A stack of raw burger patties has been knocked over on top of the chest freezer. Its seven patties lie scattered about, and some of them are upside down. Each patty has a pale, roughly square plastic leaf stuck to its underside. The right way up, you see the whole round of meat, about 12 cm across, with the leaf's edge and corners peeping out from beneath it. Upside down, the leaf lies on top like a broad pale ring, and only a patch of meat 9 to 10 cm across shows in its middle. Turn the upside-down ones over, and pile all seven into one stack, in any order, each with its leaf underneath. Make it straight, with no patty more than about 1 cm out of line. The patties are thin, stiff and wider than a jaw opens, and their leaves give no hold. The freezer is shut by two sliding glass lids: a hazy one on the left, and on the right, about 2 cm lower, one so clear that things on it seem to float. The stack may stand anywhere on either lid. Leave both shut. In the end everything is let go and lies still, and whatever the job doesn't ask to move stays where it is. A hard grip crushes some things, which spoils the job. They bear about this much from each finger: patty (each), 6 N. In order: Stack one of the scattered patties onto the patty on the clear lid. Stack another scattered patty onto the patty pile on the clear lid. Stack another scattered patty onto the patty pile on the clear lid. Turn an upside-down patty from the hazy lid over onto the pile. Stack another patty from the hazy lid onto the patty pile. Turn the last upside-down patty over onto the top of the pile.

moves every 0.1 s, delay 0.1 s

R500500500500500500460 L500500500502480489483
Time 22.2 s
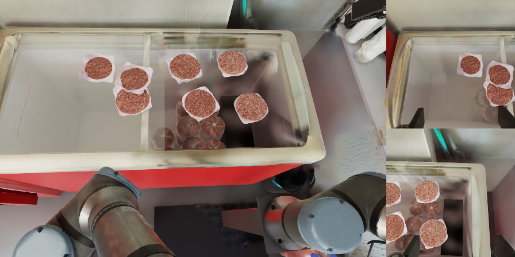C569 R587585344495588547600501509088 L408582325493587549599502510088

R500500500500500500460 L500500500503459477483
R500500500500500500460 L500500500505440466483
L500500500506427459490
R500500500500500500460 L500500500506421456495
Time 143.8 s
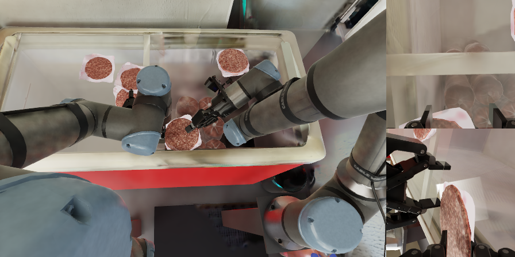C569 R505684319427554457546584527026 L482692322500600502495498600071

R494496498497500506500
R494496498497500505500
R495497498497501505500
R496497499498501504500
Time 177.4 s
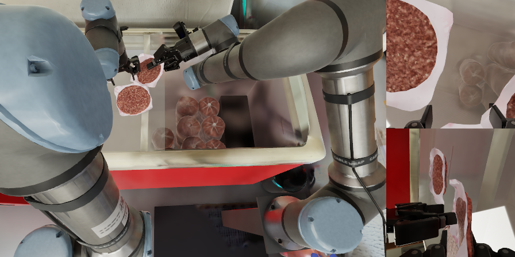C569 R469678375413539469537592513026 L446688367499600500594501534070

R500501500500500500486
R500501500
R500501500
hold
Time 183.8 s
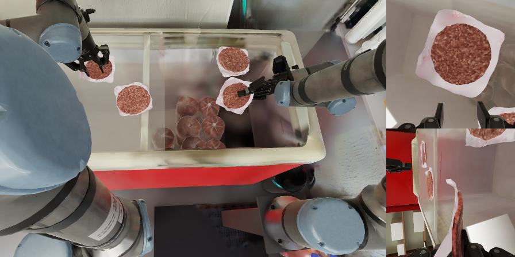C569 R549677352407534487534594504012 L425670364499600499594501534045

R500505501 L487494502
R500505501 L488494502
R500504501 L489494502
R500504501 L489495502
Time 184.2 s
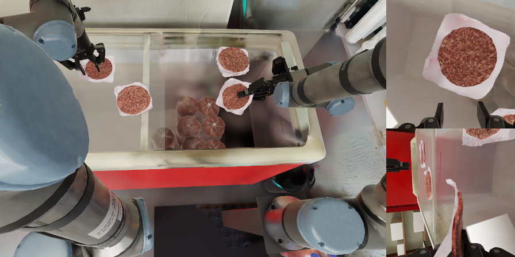C569 R549678352407534487534594504012 L422669364499600499594501534045

R500503501 L490495502
R500503501 L491496502
R500503501 L492496502
R500503501 L493496502
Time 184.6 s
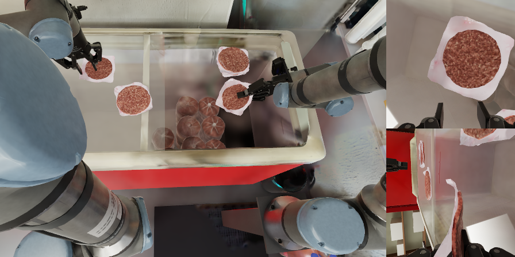C569 R549679352407534487534594504012 L420668365499600499594501534045

R500502501 L493496502
R500502501 L494496502
L494496502
R500502501 L494497502
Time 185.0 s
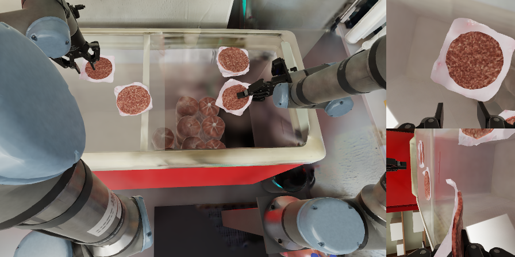C569 R549679352407534487534594504012 L419668365499600499594501534045

L495497502
L495497502
R500501501 L495497501
R500501500 L495497501
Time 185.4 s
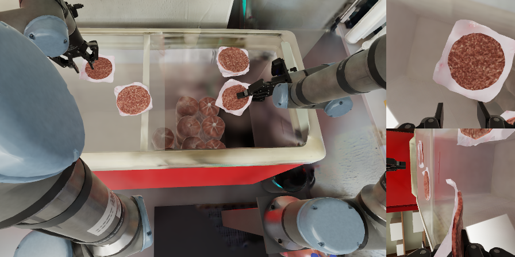C569 R549680352407534487534594504012 L418668365499600499594501534045

R500502500 L495497501
L494497501
L494497502
L495497502
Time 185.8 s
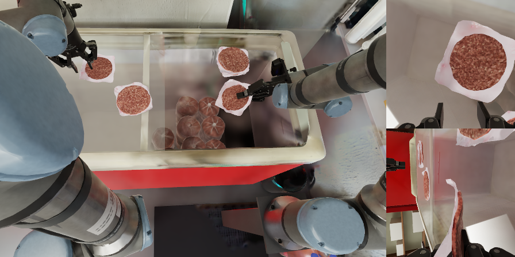C569 R549680352407534487534594504012 L417667365499600499594501534045

L497497502
L498498501
L498498501
L498498501
L499499501
hold
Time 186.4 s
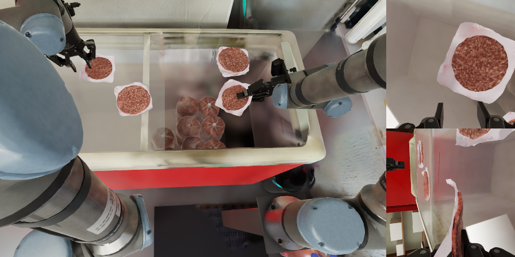C569 R549680352407534487534594504012 L416667365499600499594501534045

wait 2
R498503500501500492500
R496507500503500484500
R492502499504500477500
R490496499505500472500
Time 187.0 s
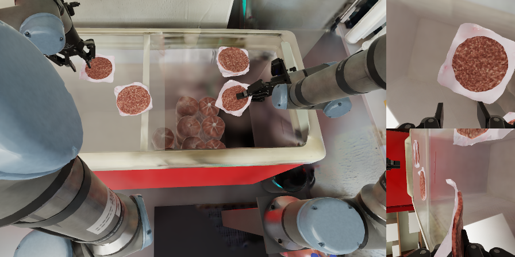C569 R548682352410542487541591505012 L416667365499600499594501534045

R488491499505500469500
R487488500505500468500
R485486499505501468500
R485485499505501467500
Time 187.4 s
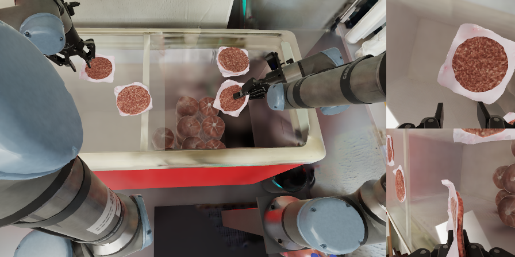C569 R545680351424564489563577508012 L416667366499600500594501534045

R484486499505501467500
R483486499506500467500
R482487498505500468500
R481488498505500469500
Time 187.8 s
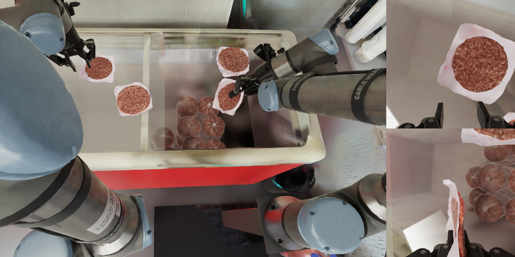C569 R541677351445583492582556511012 L416667366499600500594501534045

R484490499505500475500
R484491499505500476500
R483492499505500475500
R485493499504500480500
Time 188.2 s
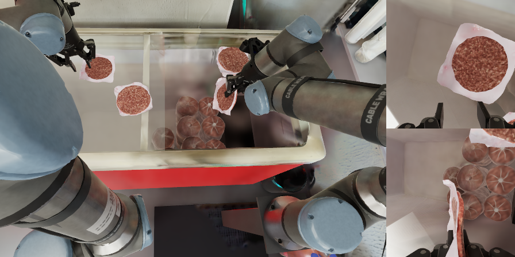C569 R538675350464593495592536512012 L416667365499600500594501534045

R484495499504500477500
R483497499504500475500
R482499498504500472500
R481500498505500470500
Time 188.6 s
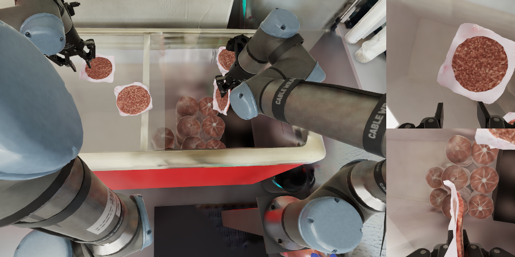C569 R534674350484599497598516513012 L416667365499600500594501534045

R481501498505500468500
R482503498505500468500
R482505498505500467500
R483506499505499467500
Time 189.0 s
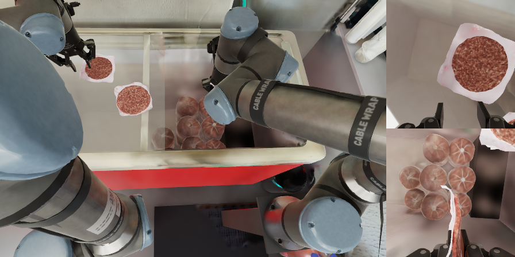C569 R530675349510599501599490513012 L416667365499600499594501534045

R483507499505499467500
R484507499506499467500
R484507498506499467500
R484507498506499467500
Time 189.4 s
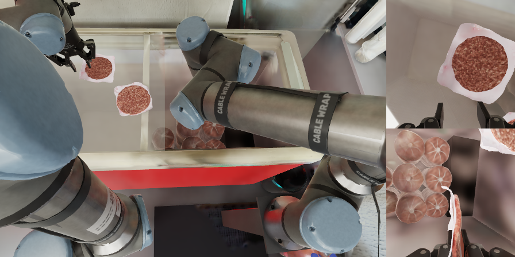C569 R526677349537593504592462512012 L416667365499600499594501534045

R485507498505499467500
R486508499505499467500
R487508499505500467500
R488509499505500467500
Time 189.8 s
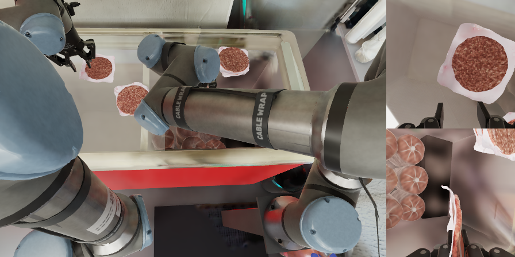C569 R523679348562578508578438511012 L416667365499600499594501534045

R490508499505500467500
R491508499505499467500
R492507500505499467500
R492507500505499467500
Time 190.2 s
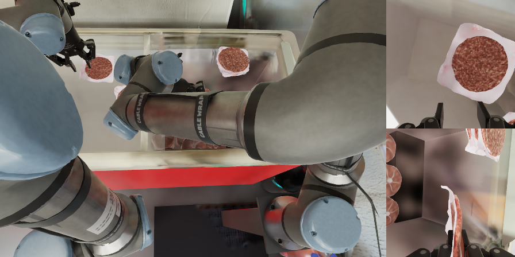C569 R521681348581558510558419508012 L416667365499600499594501534045

R496500500504499472500
R500493500504499477500
R503468501503499480500
R505445501503500481500
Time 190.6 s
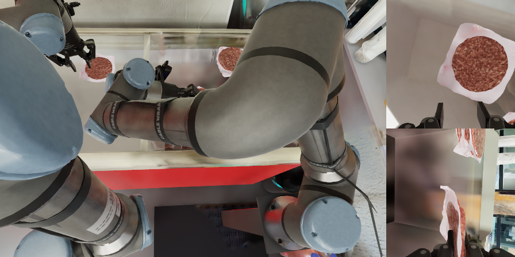C569 R521681348592538512537407505012 L416667365499600499594501534045

R504450501502500486500
R502461501502500490500
R501476501501500494500
R499487500
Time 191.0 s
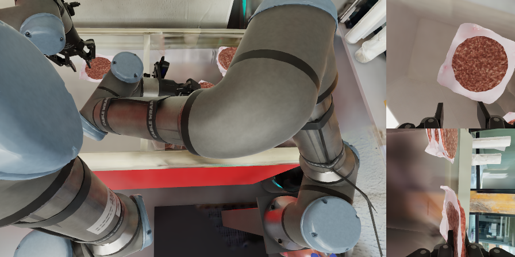C569 R522669348596526512526404504012 L416667365499600499594501534045

R499493500
R499496500
R499498500
hold
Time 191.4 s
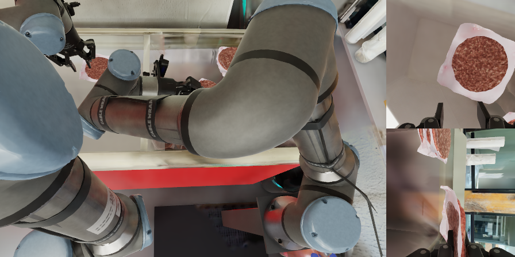C569 R522668348596525513525403504012 L416667365499600499594501534045

hold
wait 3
R505503515500499501500
R519506553499498502500
R541510601499497503500
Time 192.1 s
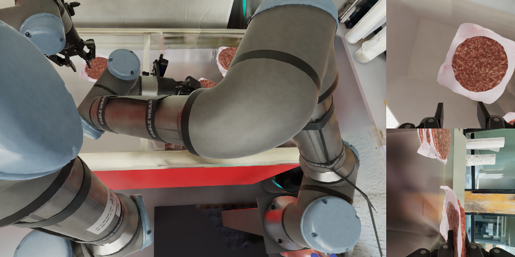C569 R522668350596526513526403503012 L416667365499600499594501534045

R539509594499497502500
R559509621499496501500
R548506592
R561505602
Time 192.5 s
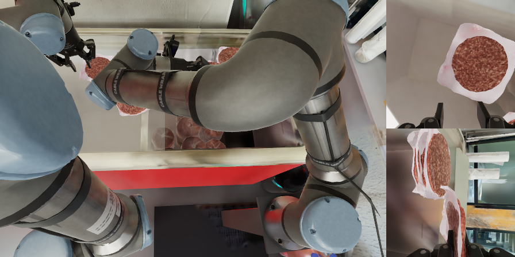C569 R533670376595528516528404505012 L416667365499600499594501534045

R557503588500498499500
R545502566
R531502544
R518502524
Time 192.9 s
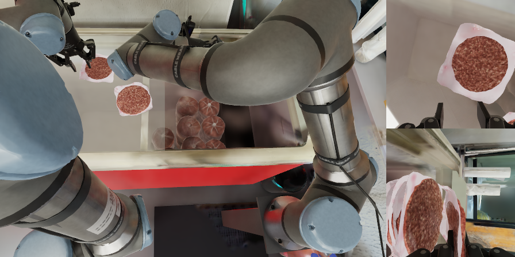C569 R545671395594528518527404505012 L416667365499600499594501534045

R510502512
R505502505
R503501502
R502501501
